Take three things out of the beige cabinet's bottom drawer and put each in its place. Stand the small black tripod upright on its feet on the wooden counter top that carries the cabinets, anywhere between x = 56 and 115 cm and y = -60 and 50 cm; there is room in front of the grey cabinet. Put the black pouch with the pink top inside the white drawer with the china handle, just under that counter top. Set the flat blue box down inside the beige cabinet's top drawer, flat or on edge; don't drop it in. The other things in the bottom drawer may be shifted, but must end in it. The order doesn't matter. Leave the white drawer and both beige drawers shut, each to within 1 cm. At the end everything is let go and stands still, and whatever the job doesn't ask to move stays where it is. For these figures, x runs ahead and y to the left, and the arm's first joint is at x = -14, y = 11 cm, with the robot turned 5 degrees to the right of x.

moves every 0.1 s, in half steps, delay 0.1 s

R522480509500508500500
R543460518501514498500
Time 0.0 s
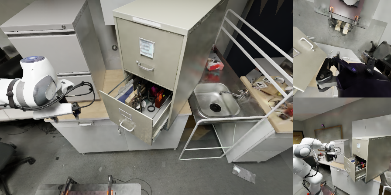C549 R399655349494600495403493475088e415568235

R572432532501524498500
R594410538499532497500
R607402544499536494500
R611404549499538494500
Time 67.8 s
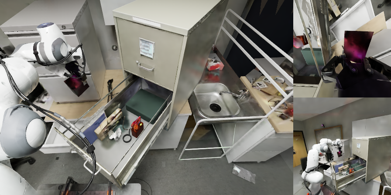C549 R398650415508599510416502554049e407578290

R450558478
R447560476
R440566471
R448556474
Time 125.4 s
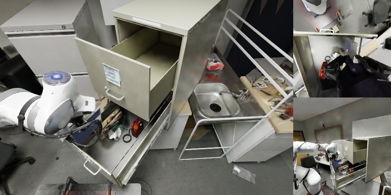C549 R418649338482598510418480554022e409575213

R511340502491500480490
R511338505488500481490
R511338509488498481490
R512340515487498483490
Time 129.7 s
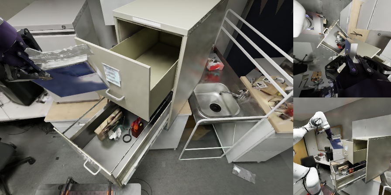C549 R432560328512592538487463592022e397575217

R543424499539552506490
R544422497540550504490
R544422497538550503490
R544422497538550503490
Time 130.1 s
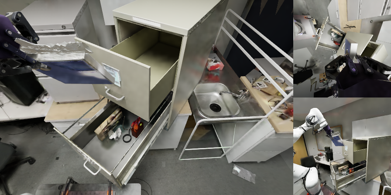C549 R437550326521585549509449585022e393577215

R546424503537552505490
R548426509538552503490
R555432530534546503490
R562440548531540500490
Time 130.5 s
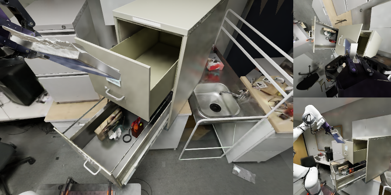C549 R442540324530577556529436571022e389578215

R568452569524528499490
R573460586518518497490
R570466587512512496490
R572470593509510496490
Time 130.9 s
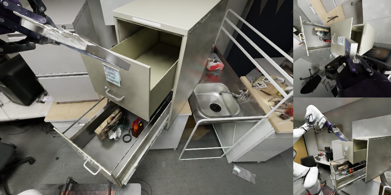C549 R449536331537571560536430561022e388577219

R570472594509508496490
R571472597510508495490
R560474578509508494490
R559484575507508497490
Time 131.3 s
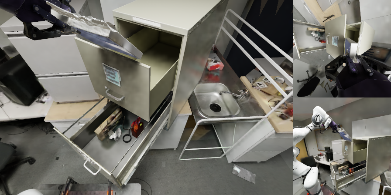C549 R457535343537570561537429560022e392573226

R559494575503510499490
R564500583502510501490
R554496568503510499490
R556506569499510502490
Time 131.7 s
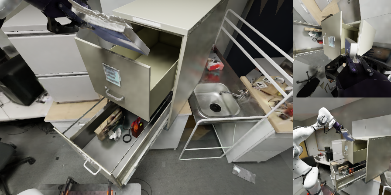C549 R463537352536572560539430560022e396570233

R557514567498512503490
R558524572494512506490
R550518560497512505490
R551526561494512506490
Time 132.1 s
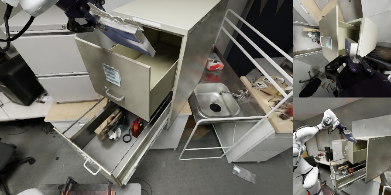C549 R469542361534575557542434562022e401568240

R551532558493512507490
R551542561491512511490
R544530549493512507490
R542538546491514511490
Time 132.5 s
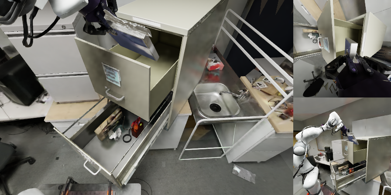C549 R474550369532579552547439564022e407567247

R542546543491520514490
R540558542489522517490
R535544534493520512490
R535550534491520514490
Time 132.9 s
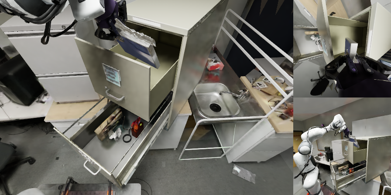C549 R478559375528584546555447564022e412567254

R534556533491522514490
R534566533489524517490
R530548528491520511490
R527554524490522512490
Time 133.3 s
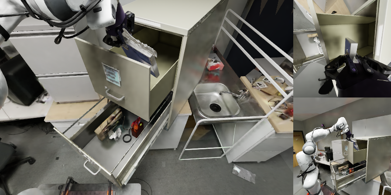C549 R481569380523589539564456562022e416567260

R523562519486524515490
R521564516485526516490
R519572512484528518490
R515576510483530520490
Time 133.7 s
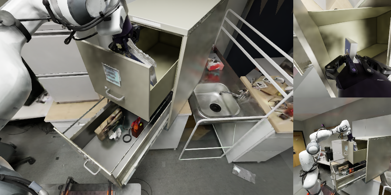C549 R483580382518594530573466559022e421568265

R509574501478526519490
R502570494477522518490
R496562488475516517490
R492550486477514514490
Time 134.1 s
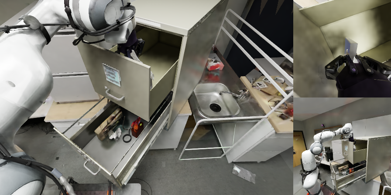C549 R483593381510598518582482554022e425570270

R493536489482510510490
R494526491484510506490
R495520492487508506490
R499512494489508502490
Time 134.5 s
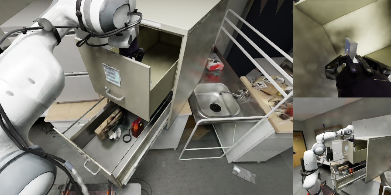C549 R481600378503600508584493553022e427571273

R500512496492508502490
R500512496493506500490
R500510496494506498490
R500512496494506498490
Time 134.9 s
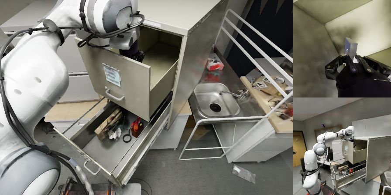C549 R481603378500600504585498553022e428572275

R499516494493506500490
R498520492492506502490
R498518492492506502490
R500516493493506500490
R502514494496506500490
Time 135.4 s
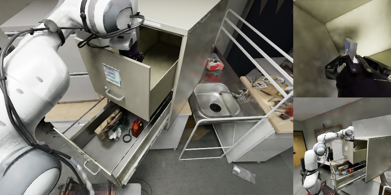C549 R480604377500600502585499553022e429572275

R503512495496506500490
R503510495496506500490
R503510495496506500490
R503510495496506500490
R502508497
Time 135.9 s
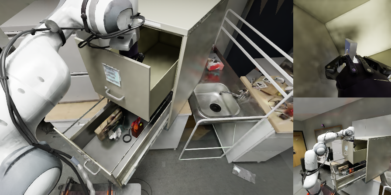C549 R480605377499600501585500552022e429572275

R502504497
R502504497
R502504497
R502504497
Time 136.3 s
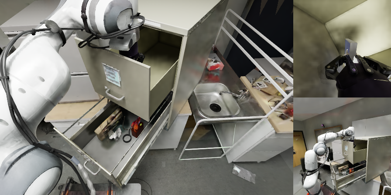C549 R480605377500600501586500551022e429572275

R501504498
R501504498
R501504498498500499521
R501504498498500499521
R503504499498500499521
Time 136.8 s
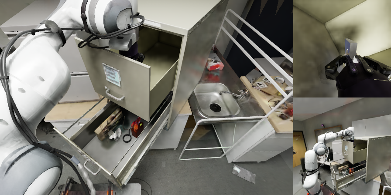C549 R480605376500600500586500551025e429572276

R501502503502500501514
R498498503503498499505
R498494503
R498494503
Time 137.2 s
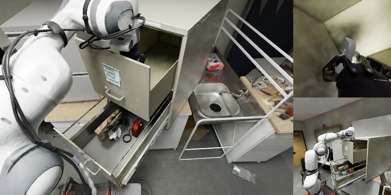C549 R481606376500600499586501550043e429573276

R498494503
R498494503
R499494502
R501496503
hold
R505486508507500497500
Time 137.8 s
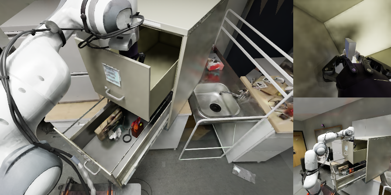C549 R480605376501600500586500551043e429572276

R507470511513500494500
R510454514517500492500
R510446514518500490500
R512438515519496488500
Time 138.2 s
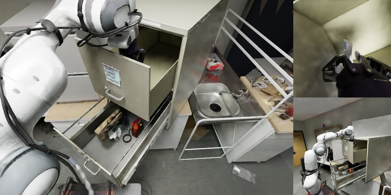C549 R481601379504600506586493550043e428572274

R516434520521494485500
R519430522522490483500
R520426520523488482500
R516414512523480479500
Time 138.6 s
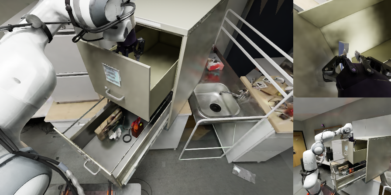C549 R483591382512598518584481551043e425570271

R510404504522474476500
R499390490520470472500
R492382479519468470500
R484378466519468467500
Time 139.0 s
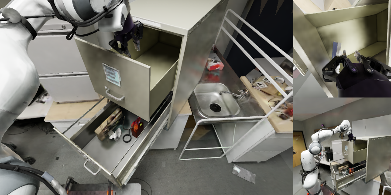C549 R484576383521593531573464558043e422569267

R479376458520468465500
R466398441519472467460
R458418428519476470460
R448456417515482476461
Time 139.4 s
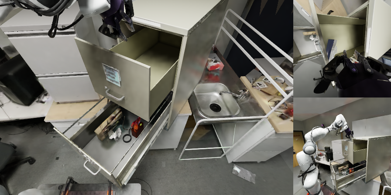C549 R481556377531583546556445562035e415567257

R445484411513486482470
R443504410511490486480
R444518413511492486488
R444526413513492487500
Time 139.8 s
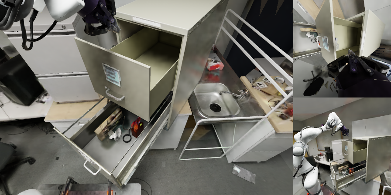C549 R473548365536576554546435561002e404568242

R452528427512494489500
R460540439511494490500
R469548452511494490500
R479574473509494494500
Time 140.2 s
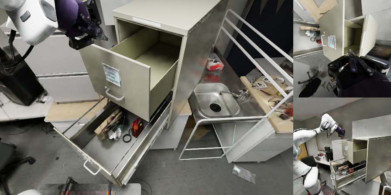C549 R466550354540570559540428557000e394572227

R487588487506496494500
R493584496505496496500
R498576503
R500564507
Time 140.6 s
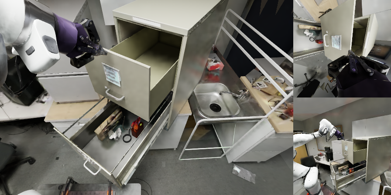C549 R465560352542566562537425555000e388577219

R501554510503496499500
R500544512
R498534511
R496526510503496499500
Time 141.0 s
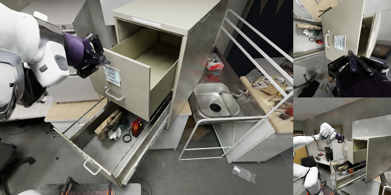C549 R465568352542566562537424554000e386578216

R496522510
R496520510
R496520510
R497520512
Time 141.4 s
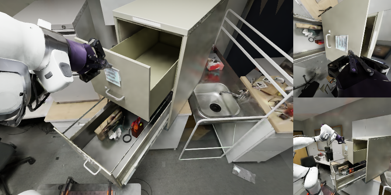C549 R466572352543565563536424554000e386579215

R497514512
R495508511
R495502511
R495498508
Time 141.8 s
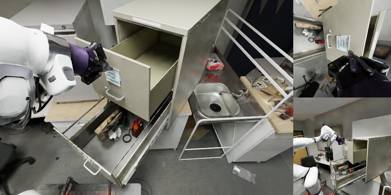C549 R466574353543565563536424553000e386580215

R495498508
R495498508
R496498510
R497498508
R500498507
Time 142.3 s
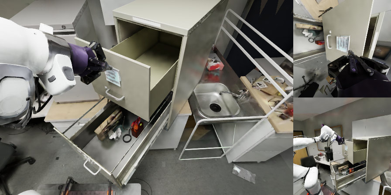C549 R465574353542565564536424554000e386580214

R501500506
R502500504
R502498504
R502498504
hold
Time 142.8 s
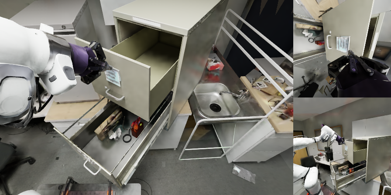C549 R465574354542565564536424554000e386579215

R500496500
R500496500
R500496500
hold
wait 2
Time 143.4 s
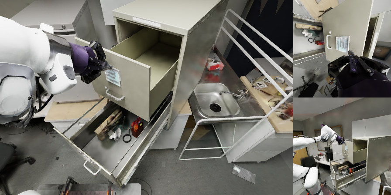C549 R465574354542564564536424554000e386579215

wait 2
R502500504
R505500508
R506500509
R509500513
R510500514
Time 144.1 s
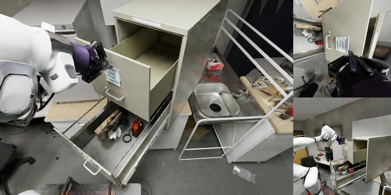C549 R466574355541565564536424554000e387579216

R510500514
R512498515
R512498515
R512496515
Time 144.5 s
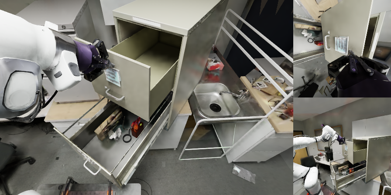C549 R467574357541565564536424554000e388577217

R512496515
R512496515
R514496516
R515496517
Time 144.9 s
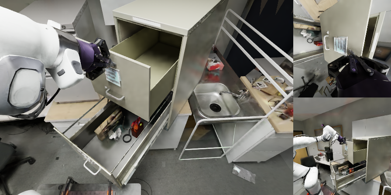C549 R468574358541565564536424555000e389577218

R518496521
R520496524
R522496528
R525496535
R529496540
R536496551
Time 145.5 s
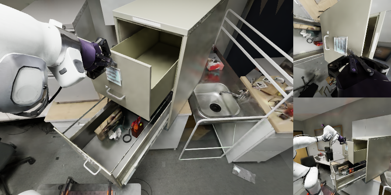C549 R468574359540566564536425555000e389576220

R544496561
R553496576504502493500
R560496588507502493500
R569496600508502491500
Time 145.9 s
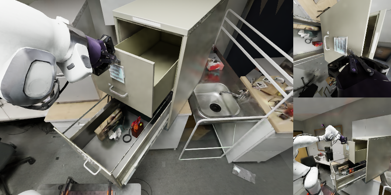C549 R472574364540566564537425554000e392573224

R574496608509502489500
R572496607509502489500
R575498609509502489500
R574498611509502489500
